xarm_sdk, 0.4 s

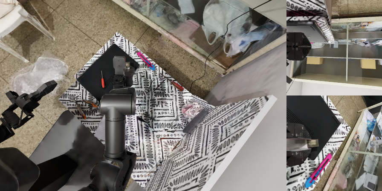R 589 -73 85, 56 36 -75, 53 -85 -1, 24. L 296 192 124, 97 -18 -17, 17 -2 99, 0. Camera 388 -315 861, 15 11 -98, 55 -83 0
right.set_servo_cartesian([588.8, -73.3, 84.6, -179.5, -41.4, 31.8])
right.set_gripper_position(192)
left.set_servo_cartesian([295.5, 192.4, 123.7, 99.7, 0.4, 79.6])
left.set_gripper_position(0)

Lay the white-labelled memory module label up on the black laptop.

right.set_servo_cartesian([590.7, -22.4, 81.0, -180.0, -41.1, 38.4])
right.set_gripper_position(0)
left.set_servo_cartesian([295.5, 192.2, 123.6, 99.6, 0.3, 79.6])
